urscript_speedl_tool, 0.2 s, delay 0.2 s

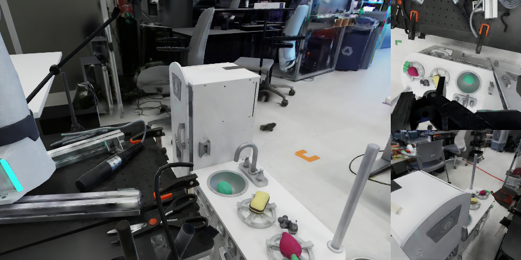R -126 50 706, 3 98 -17, -57 16 81, 87. Camera 667, 0 46 89, 100 0 0

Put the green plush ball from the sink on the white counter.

speedl(in_tool([-0.241, -0.005, 0.184, -0.14, -0.08, 0.10]), a=5)
rq_move(1)
